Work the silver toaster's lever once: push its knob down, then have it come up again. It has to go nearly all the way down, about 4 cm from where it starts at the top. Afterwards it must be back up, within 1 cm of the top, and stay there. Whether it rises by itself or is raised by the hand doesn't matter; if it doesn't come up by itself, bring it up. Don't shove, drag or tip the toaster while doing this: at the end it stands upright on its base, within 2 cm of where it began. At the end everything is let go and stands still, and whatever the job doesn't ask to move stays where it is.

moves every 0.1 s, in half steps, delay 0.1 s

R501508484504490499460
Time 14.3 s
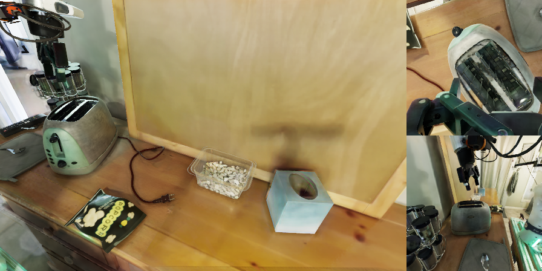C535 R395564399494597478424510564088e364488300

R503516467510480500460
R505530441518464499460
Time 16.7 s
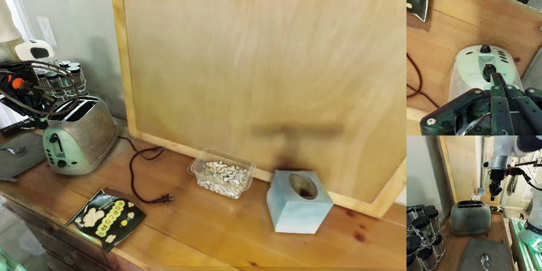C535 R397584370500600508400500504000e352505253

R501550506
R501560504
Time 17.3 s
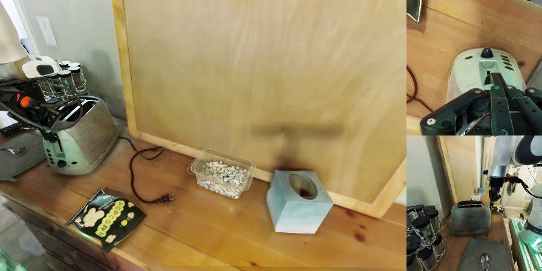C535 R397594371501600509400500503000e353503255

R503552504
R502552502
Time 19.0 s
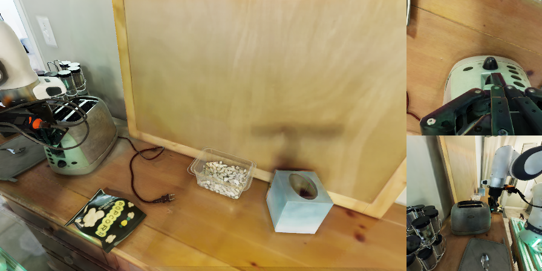C535 R397607371501600509400500503000e355500260

R502504500
hold
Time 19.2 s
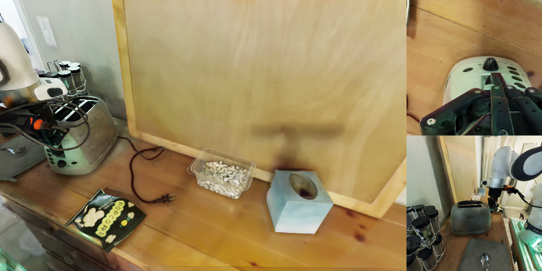C535 R397607371500600508400500503000e355499261

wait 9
R502494500
R502484500
R502464500
R502444500
R502420500
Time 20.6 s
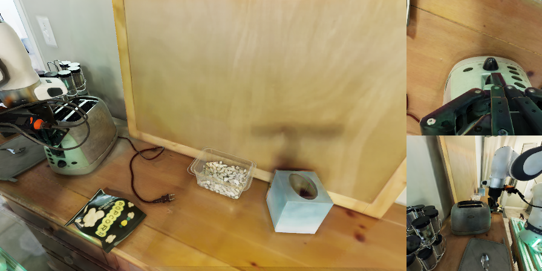C535 R397607371500600508400500503000e355499261

R500406498
R496394490500500500540
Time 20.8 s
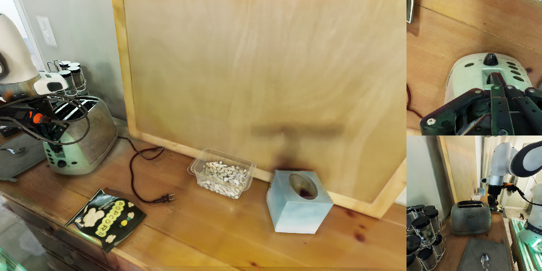C535 R398602372500600508400500503000e355500260

R496388485500500500540
R493388479500500500540
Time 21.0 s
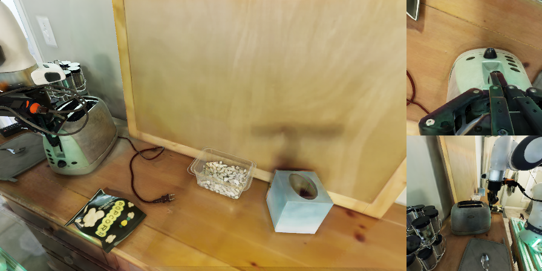C535 R398596372500600508400500503008e354501258

R491390471498500500540
R491404471498500500540
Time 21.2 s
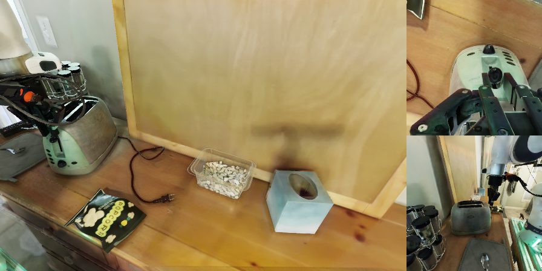C535 R398590372500600508400500503028e353503256

R493414471500500500540
R494438475500500500540
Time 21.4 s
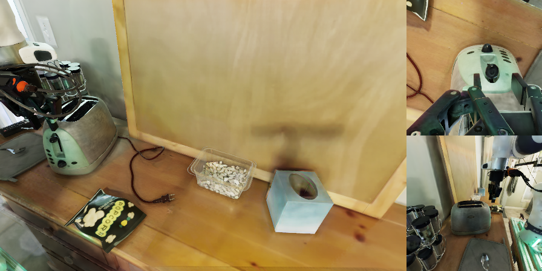C535 R398584371500600508400500503047e353504254

R495456479500500500536
R495468481498500498526
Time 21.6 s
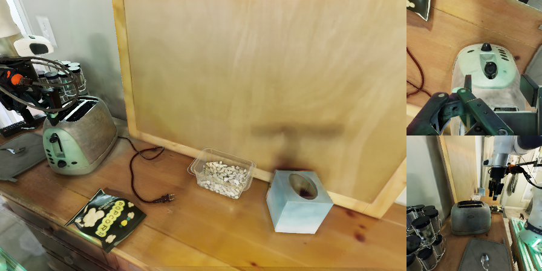C535 R398581370500600509400500504067e352505253

R495474483498500498516
R493474483498500500507
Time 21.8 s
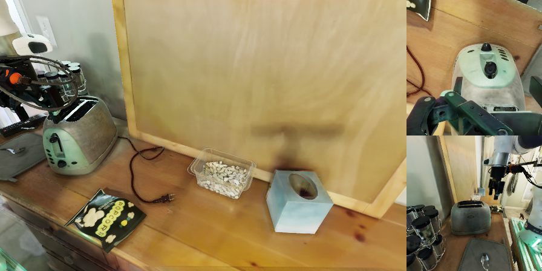C535 R398581370500600509400500504085e352505252

R494474485
R494476487
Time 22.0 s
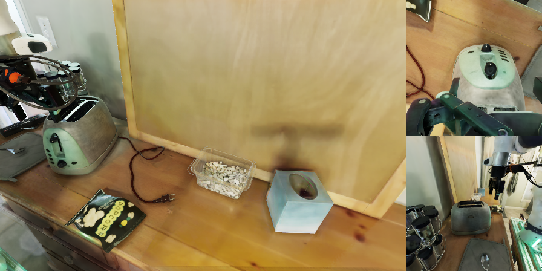C535 R398580369500600508400500504088e352506252

R494482491
R497492494
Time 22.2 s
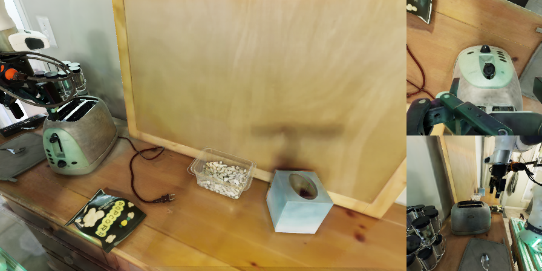C535 R398578368500600508400500504088e352506251

hold
hold
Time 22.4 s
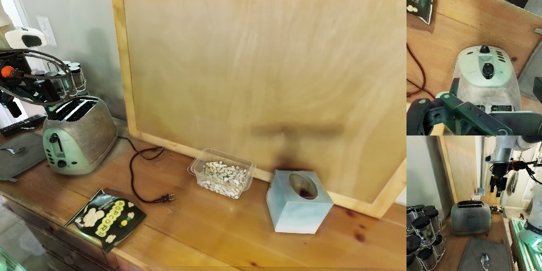C535 R397577368500600508400500503088e351507250

R500504502
R500506502
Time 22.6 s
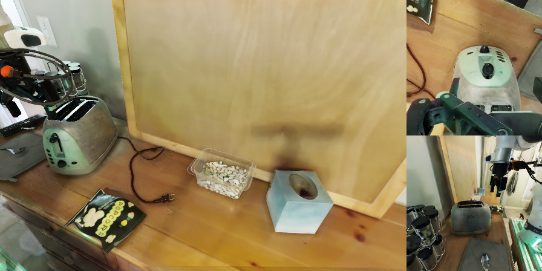C535 R397577367500600508400500503088e351507250

R500506502
R500506502
R500504502
R500504502
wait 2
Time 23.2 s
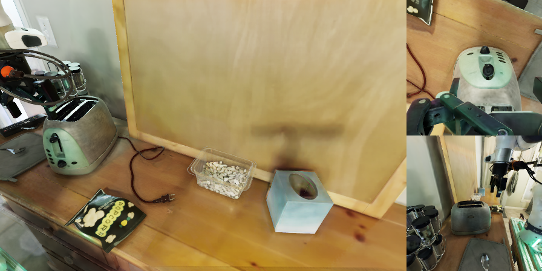C535 R398577367500600508400500504088e351507251

hold
hold
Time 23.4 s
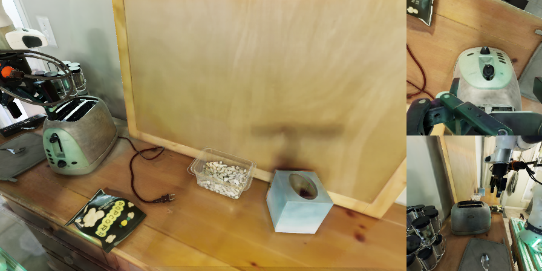C535 R398578367500600507400500504088e351507251

hold
hold
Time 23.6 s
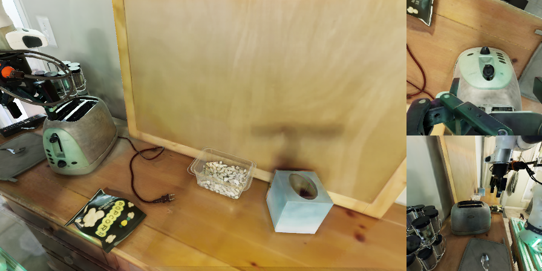C535 R398578367500600507400500504088e351507251

hold
hold
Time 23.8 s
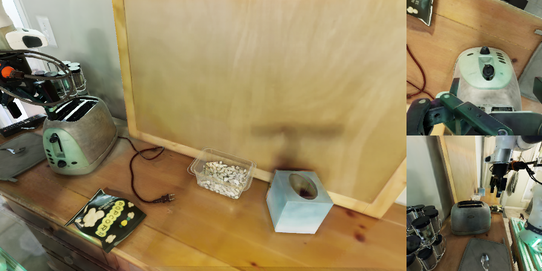C535 R397578367500600507400500504088e351507251

hold
hold
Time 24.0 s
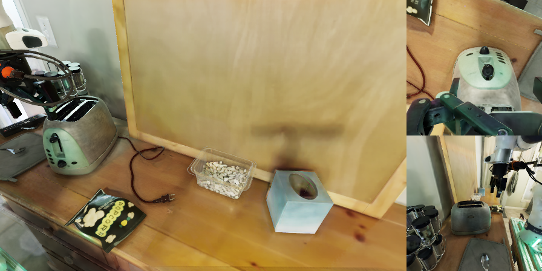C535 R397578367500600507400500504088e351507251

hold
hold
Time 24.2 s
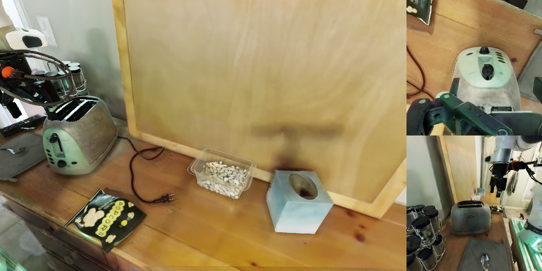C535 R397578368500600508400500504088e351507251

hold
hold
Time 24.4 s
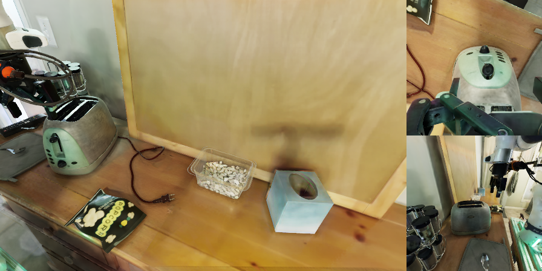C535 R397578368500600508400500504088e351507251

done
